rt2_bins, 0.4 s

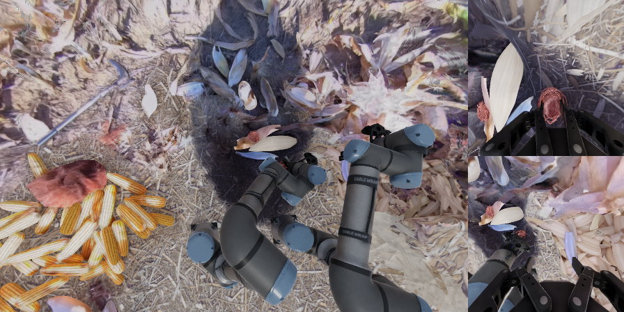R 311 -458 253, -8 16 -98, -17 -98 -14, 87. L 334 -245 18, 26 13 -96, -83 -47 -29, 36. Camera 214 93 1144, 17 -6 -98, -8 -100 4

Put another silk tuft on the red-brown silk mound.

0 128 128 128 128 128 128 1 128 131 147 128 128 128 255
